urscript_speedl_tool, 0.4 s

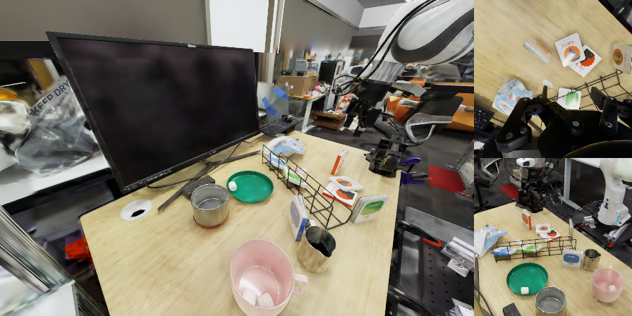R 415 215 563, -9 99 5, -16 4 -99, 80. Camera 444, 1 51 86, 100 -1 0

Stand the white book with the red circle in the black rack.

speedl(in_tool([0.043, -0.042, 0.056, -0.07, 0.07, -0.68]), a=5)
rq_move(67)
